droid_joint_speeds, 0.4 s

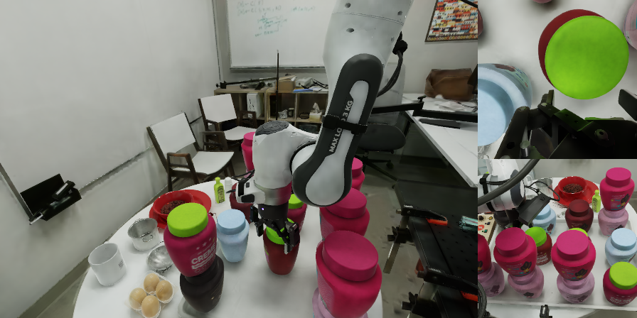R joints -2 40 2 -126 -9 166 -52, 519 22 133, -1 0 -100, -89 46 1, 83. Camera 444 474 638, 29 -84 -46, -95 -30 -6

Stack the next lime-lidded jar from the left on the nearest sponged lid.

[-0.05, -0.04, -0.01, -0.06, -0.01, 0.03, -0.04, 0.00]
